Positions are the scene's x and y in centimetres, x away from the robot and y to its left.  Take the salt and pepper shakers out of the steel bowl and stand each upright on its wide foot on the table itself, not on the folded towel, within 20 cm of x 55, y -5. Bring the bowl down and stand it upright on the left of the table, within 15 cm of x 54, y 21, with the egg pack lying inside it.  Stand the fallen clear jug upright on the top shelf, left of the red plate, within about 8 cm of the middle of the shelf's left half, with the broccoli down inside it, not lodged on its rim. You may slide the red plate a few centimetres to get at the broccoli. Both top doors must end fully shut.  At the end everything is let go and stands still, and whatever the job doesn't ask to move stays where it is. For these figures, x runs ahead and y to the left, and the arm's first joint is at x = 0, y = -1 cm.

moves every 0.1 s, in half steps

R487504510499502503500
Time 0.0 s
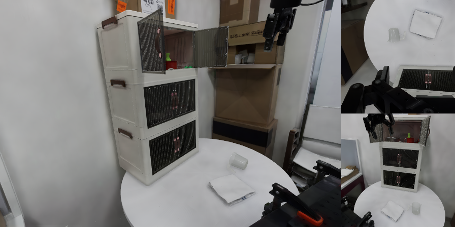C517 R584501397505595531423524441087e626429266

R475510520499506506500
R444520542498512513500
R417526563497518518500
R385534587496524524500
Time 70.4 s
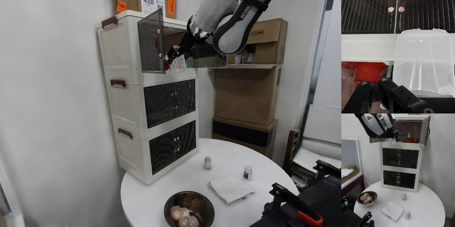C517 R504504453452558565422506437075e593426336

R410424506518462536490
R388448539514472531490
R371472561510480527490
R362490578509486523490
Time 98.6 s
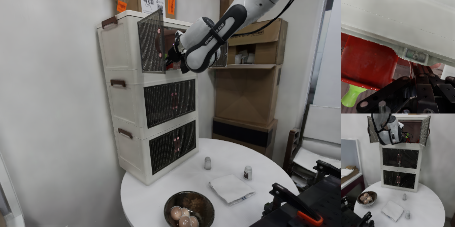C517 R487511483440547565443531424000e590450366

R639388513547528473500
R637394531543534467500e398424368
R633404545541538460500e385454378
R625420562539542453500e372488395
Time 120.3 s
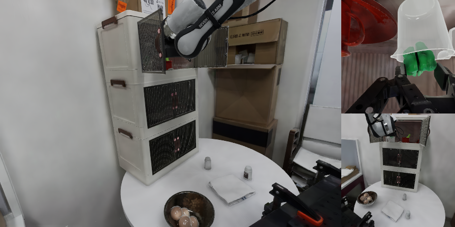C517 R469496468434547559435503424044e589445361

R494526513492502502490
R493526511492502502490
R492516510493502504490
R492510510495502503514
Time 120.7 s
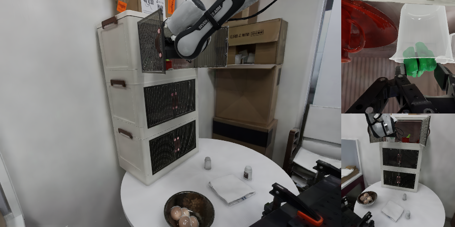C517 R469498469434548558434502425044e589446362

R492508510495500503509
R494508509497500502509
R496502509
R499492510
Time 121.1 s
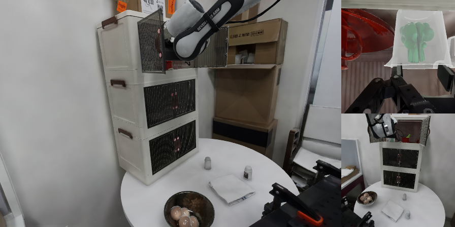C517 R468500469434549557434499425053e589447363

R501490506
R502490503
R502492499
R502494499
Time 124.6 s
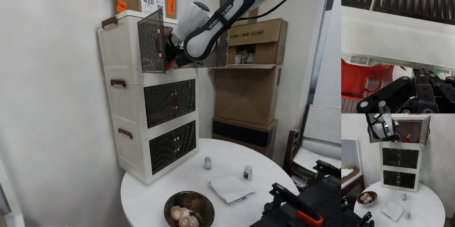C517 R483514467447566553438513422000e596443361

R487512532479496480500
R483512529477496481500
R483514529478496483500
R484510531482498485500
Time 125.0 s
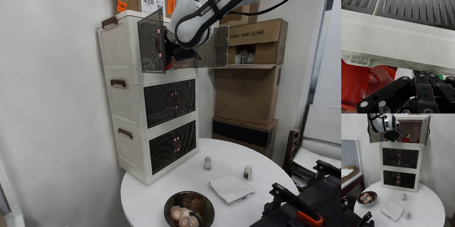C517 R482516468456578544441512420000e596446364

R485508533484498489500
R486506530490500495500
R485504528
R491502531
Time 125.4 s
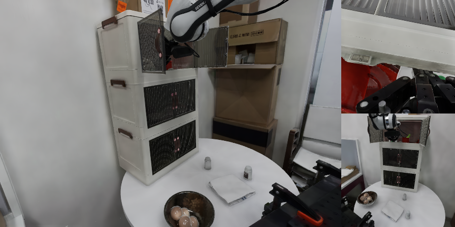C517 R482517469460582540442511419000e594449366

R498502534
R502500538
R506500541
R508500544
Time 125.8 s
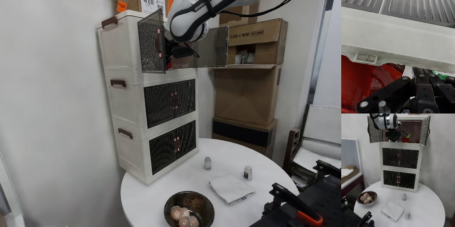C517 R482517471460582540442511419000e594450367

R511500545
R514500545
R514500545
R513500544
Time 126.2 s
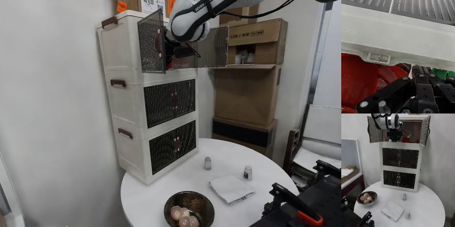C517 R484517474460582540442511419000e595451368

R513500544
R510502539
R507502534
R501500521504502510500
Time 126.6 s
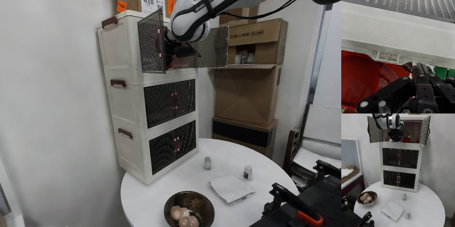C517 R485517476460582540442511419000e595452368

R495498508509502515500
R490492492515502521500
R488488477518504526500
R508472460514510519500
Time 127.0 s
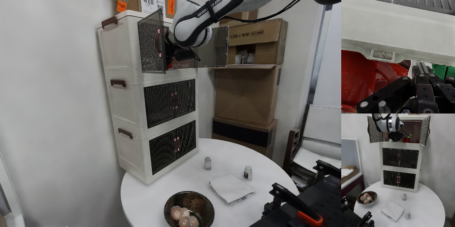C517 R482516475451575544441509420000e597451368

R529456447508514514500
R547440443503518505500
R557430439501520502500
R553438444501518502500
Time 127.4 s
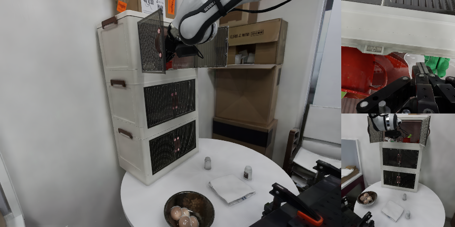C517 R485509469451573548437508423000e600444362

R545452451499516503500
R535472465499512503500
R523488476499508503500
R515494486499506503500
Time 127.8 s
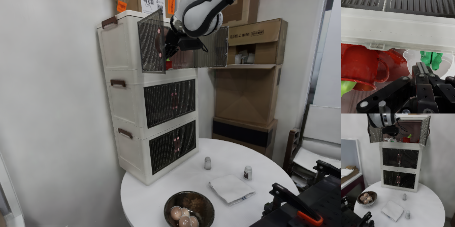C517 R489505465454573550434508425000e601438356

R509496492500504504500
R506494494500504504500
R504492495500504504500
R504492495
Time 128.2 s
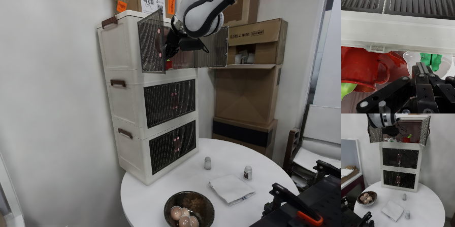C517 R490505464453573550433507426000e602437356

R504492495
R502494496
hold
hold
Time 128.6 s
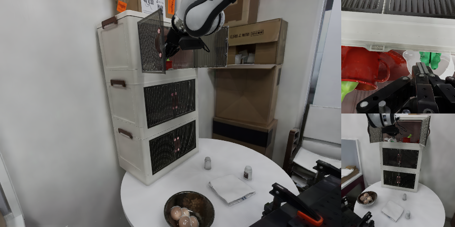C517 R490504464453573550432507427000e602436355

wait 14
R499500503497504507500
R499500503493510511500
R499500503487520520500
R498500501479528527500
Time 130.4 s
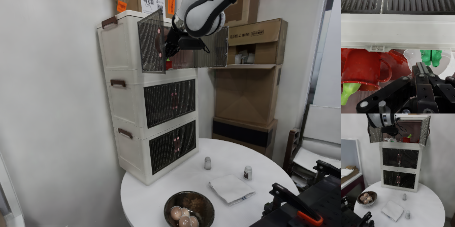C517 R490503464452572551428501430000e602436355

R500500500472540538514
R500500500467548546506
R502500499461554552507
R502498496458558554500
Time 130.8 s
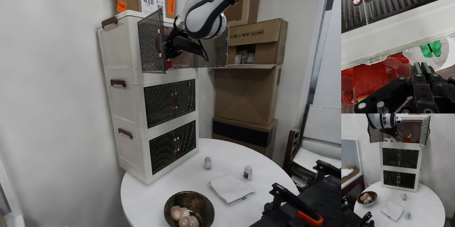C517 R490503465447568551418473450007e602437355

R503494493456562555506
R503492493456562555500
R505490492455562553506
R505490492454562554500
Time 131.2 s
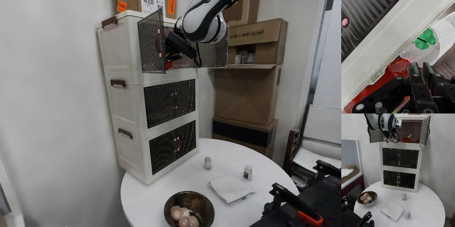C517 R489503466443563552421441485013e600436354

R506490494453562553506
R506490494451560554500
R506492494449560555500
R504492495449558555500
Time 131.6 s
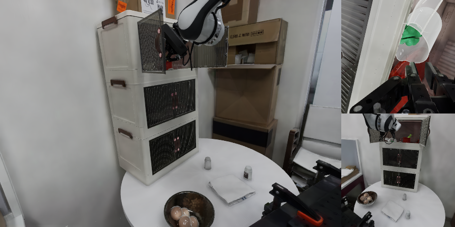C517 R488502466441560554442422523018e597435352

R504494495451556554500
R503494493453554553500
R503496493457548548505
R503496493461544543505
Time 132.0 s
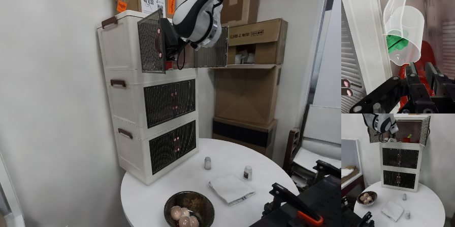C517 R488501467439556556473419552021e595435352

R503498493465538535505
R503498493469532531500
R503498493477526524500
R503498493483520518500
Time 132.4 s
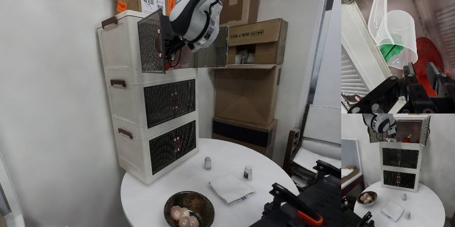C517 R487501467438554557493424565024e594435351

R505498492487514510500
R505498492491510505500
R505498492495506503500
R505498492495504503500
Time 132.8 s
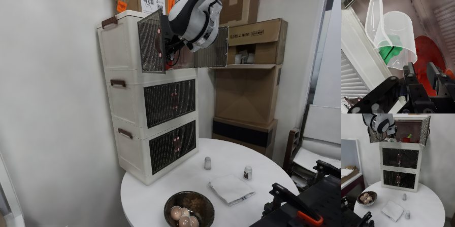C517 R487500467439554557497426567024e593435351

R505498492495504503500
R505500492
R502500492
R500500493
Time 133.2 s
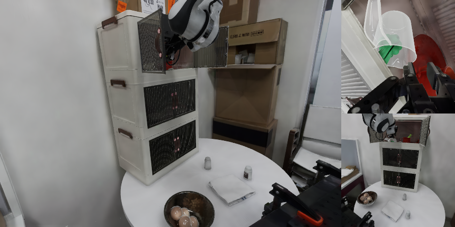C517 R488500466439554558499427568024e593435350

R499502494
hold
hold
hold
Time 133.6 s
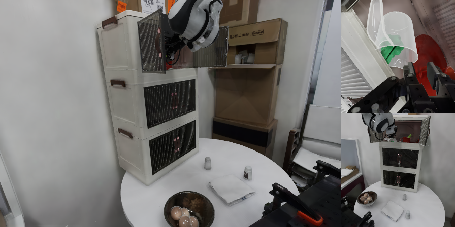C517 R488500466439555557499427569024e593434350

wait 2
R491506508499498498500
R482512516496496498500
R472520524495494496500
R465522535495494496500
R468518536496496498500
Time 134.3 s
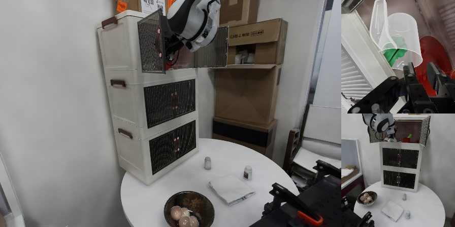C517 R486502466439557555497429570024e592435351

R468520539
R468522536
R473520533
R474520530
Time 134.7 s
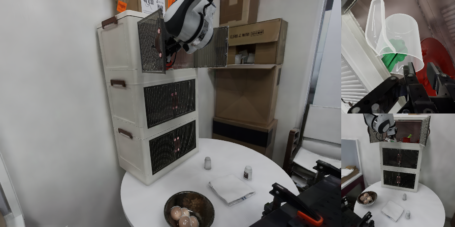C517 R483504468439558554496430571024e589437353

R477518531
R477518531
R478516530
R477516528
